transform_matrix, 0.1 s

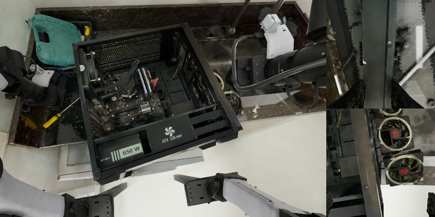R 277 -274 299, 44 2 -90, 1 -100 -2, 94. L 389 327 47, 15 -2 -99, -13 -99 0, 28. Camera 95 -13 613, 36 -12 -93, -14 -99 7
right matrix: 0.899 0.007 0.439 0.277 -0.004 -1.000 0.023 -0.274 0.439 -0.022 -0.898 0.299; gripper: 0.094
left matrix: 0.980 -0.127 0.153 0.389 -0.126 -0.992 -0.017 0.327 0.154 -0.002 -0.988 0.047; gripper: 0.028

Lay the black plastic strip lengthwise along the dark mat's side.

right matrix: 0.899 0.007 0.439 0.277 -0.004 -1.000 0.024 -0.274 0.439 -0.023 -0.898 0.299
left matrix: 0.978 -0.124 0.165 0.392 -0.125 -0.992 -0.006 0.329 0.164 -0.014 -0.986 0.045; gripper: 0.023
